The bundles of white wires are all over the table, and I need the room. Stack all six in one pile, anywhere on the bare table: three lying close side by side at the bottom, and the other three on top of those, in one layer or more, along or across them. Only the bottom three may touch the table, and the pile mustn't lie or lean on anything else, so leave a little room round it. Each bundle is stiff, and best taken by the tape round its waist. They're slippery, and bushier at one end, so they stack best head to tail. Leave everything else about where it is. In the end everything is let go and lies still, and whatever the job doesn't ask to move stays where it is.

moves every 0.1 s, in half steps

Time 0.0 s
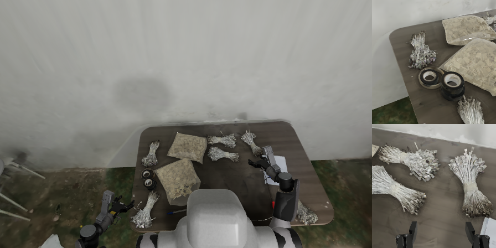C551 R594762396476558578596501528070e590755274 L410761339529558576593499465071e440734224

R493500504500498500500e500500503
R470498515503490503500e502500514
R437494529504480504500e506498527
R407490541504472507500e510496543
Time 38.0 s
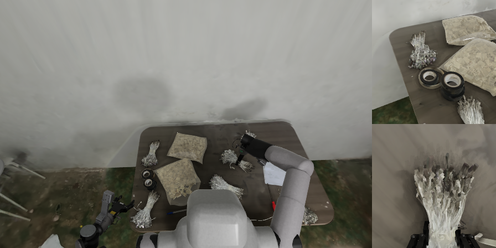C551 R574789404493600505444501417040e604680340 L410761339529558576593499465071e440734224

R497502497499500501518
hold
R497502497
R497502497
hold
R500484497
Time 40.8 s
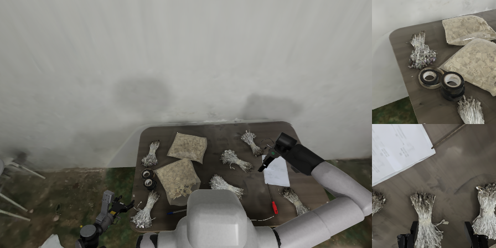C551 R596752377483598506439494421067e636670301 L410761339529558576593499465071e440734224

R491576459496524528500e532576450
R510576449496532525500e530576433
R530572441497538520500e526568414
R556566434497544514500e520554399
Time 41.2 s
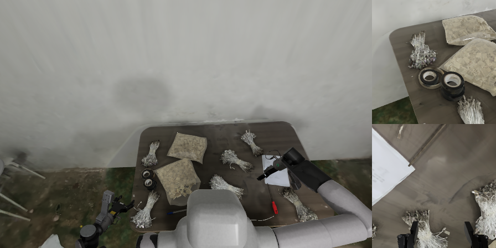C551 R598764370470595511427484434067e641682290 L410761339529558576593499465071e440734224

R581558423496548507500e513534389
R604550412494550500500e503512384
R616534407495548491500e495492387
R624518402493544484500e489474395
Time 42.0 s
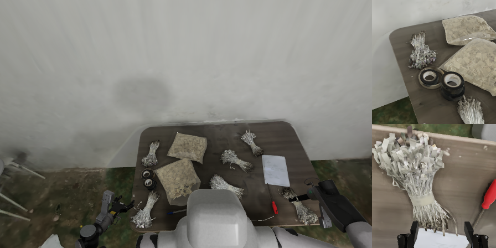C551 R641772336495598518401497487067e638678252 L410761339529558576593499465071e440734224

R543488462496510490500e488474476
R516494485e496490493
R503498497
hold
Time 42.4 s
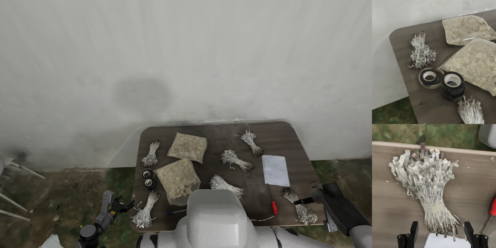C551 R645771333498598517401500490067e637675250 L410761339529558576593499465071e440734224

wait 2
R503506503501498499500e501498504
R511520509501488499500e504494516
R519540512501476499500e509492530
R518552505500468500500e510492537
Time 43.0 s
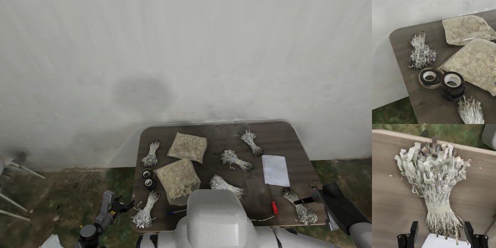C551 R647775335497598519403501478067e638674253 L410761339529558576593499465071e440734224

R512554489496466501500e510494534
R506540483494476500500e506496524
R503522489496490498500e503498511
R500508494
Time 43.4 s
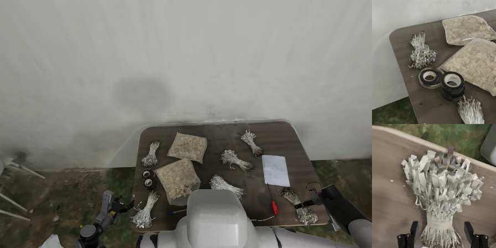C551 R648781334494598517406501465067e639673258 L410761339529558576593499465071e440734224

hold
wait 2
R499530501499500501500
R496560504
R494552503
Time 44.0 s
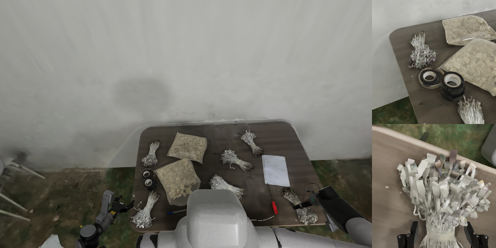C551 R648787334494598516406501465067e640675260 L410761339529558576593499465071e440734224

R497528500
R501510501501500501460
R499504501501500501460
R500500500500502500460
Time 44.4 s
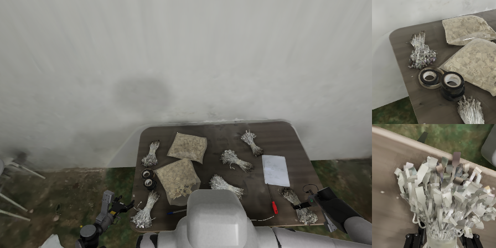C551 R648790334494598516407500464047e641676262 L410761339529558576593499465071e440734224

R499500499500502500460
R499500499500500500460
R499500499500500500460
R499492499
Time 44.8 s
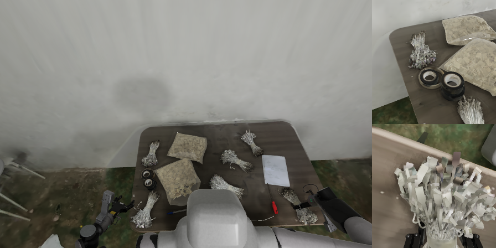C551 R648790334494598517406500465047e641676262 L410761339529558576593499465071e440734224

R499484499
R501466504
R503452509
R504432510
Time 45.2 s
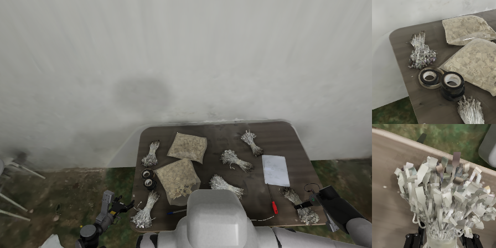C551 R647784333493599515406499465047e640674259 L410761339529558576593499465071e440734224

R504420507
R491402517501516499490
R477388525501532499490
R459384539506534500490
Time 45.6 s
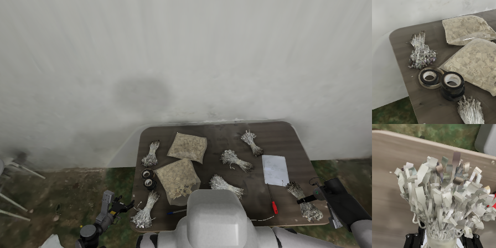C551 R644765334495599514402498480047e638671253 L410761339529558576593499465071e440734224

R455386543507534499490
R451388544506534497490e484416518
R452388531500536494490e474382530
R470424515496524496490e478410526
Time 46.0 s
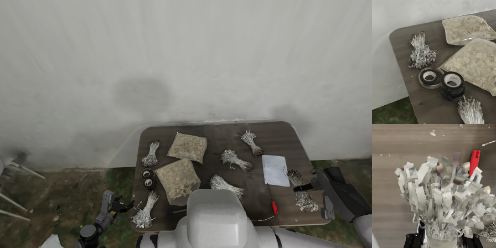C551 R635747342498598519400497501047e636663254 L410761339529558576593499465071e440734224

R481456507496514496490e485444519
R500486500497502494490
hold
R501496501
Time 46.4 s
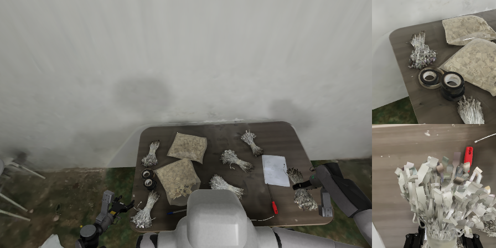C551 R634744342500599517400499505047e634657256 L410761339529558576593499465071e440734224

R501496501
R501496501
R500498503
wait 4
R496500504e503502503
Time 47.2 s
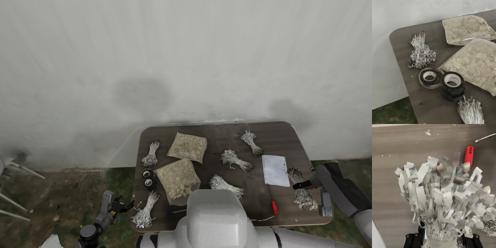C551 R634743342500598517400500505047e634658256 L410761339529558576593499465071e440734224

R487504515504502507490e504508504
R470510529509504516490e508516506
R458514543514506523490e513526507
R443514556518508527490e517536512
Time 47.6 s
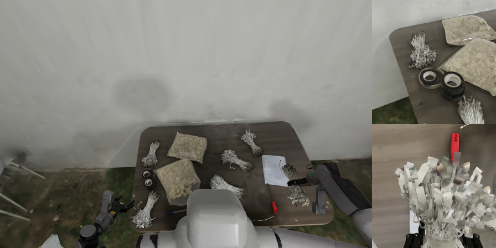C551 R627745349490596525401487508047e636661257 L410761339529558576593499465071e440734224

R430510572520512533490e519542518
R420506581523514539490e519548523
R415498591524518543490e520552530
R408492598521522546490e519556537
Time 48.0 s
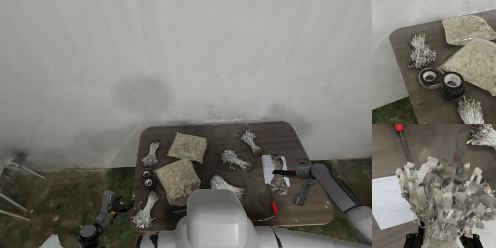C551 R611746366468585542410459515047e640670262 L410761339529558576593499465071e440734224

R405484606518524549490e518558549
R404480608516526551490e515558557
R407476608513528551490e511556564
R407478605506530550490e507552571
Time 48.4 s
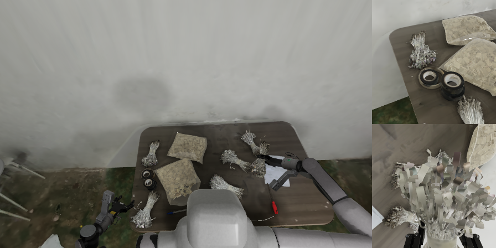C551 R595743385453567557432431525047e642680271 L410761339529558576593499465071e440734224

R408480601496530548490e501544579
R408486595490530545490e495536588
R409498587483530541490e488528592
R408512571475530535490e480516596
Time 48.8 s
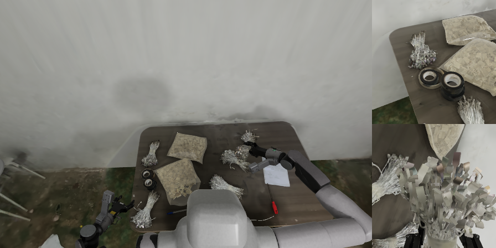C551 R576742406448556565470417547047e641688290 L410761339529558576593499465071e440734224

R408518560468528527490e475504598
R410524544464524520490e466492598
R414532529460524513490e461482595
R425538511457524504490e456470591
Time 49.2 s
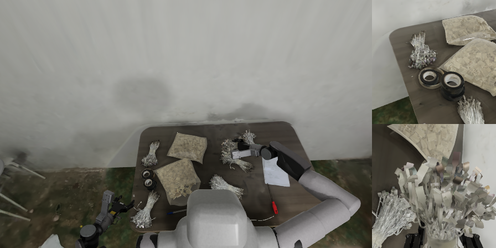C551 R560750412453568557494433574047e634686309 L410761339529558576593499465071e440734224

R434538497456522497490e451460585
R449536484455522490490e444450578
R467530474455524485490e442442569
R483522464458524482490e440436559
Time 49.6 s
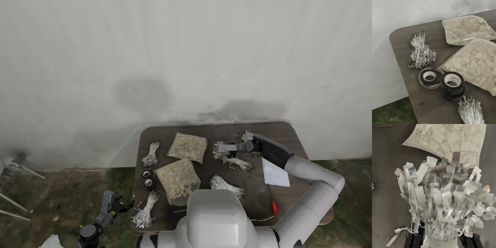C551 R552758408465585540506460591047e625679323 L410761339529558576593499465071e440734224

R497512459461524476490e439432549
R511502456464526474490e437432541
R518490458468526472490e438432531
R527482458471526472490e439434522
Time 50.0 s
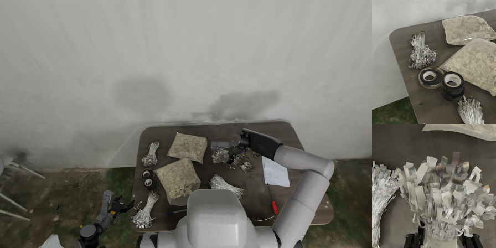C551 R554761395489598515522488597047e612664331 L410761339529558576593499465071e440734224

R531474460475528474490e442436514
R532468464479526475490e446440507
R531464468482524475490e450446503
R528462474486524477490e456454500
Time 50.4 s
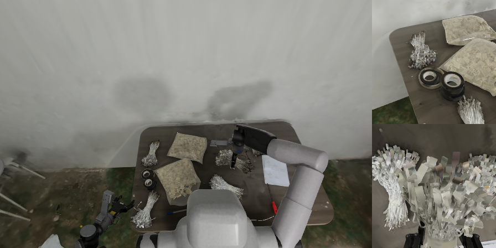C551 R559756386507600498540499592047e602654333 L410761339529558576593499465071e440734224

R522466479489520483490e463462496
R517470483493516487490e470468495
R514476489496512490490e479476495
R510484496499506493490e486486497
